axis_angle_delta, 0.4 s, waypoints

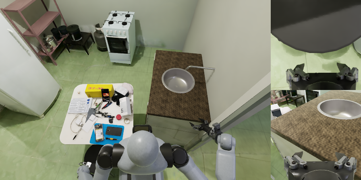R 293 -451 229, 74 31 -60, 37 -93 -1, 90. L -76 511 -316, -9 3 -100, -26 -97 0, 90. Camera -145 16 1328, 57 2 -82, -1 -100 -3

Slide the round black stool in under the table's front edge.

left position: 2.4 -2.0 -0.3; rotation: -0.07 -0.11 0.99 6.1
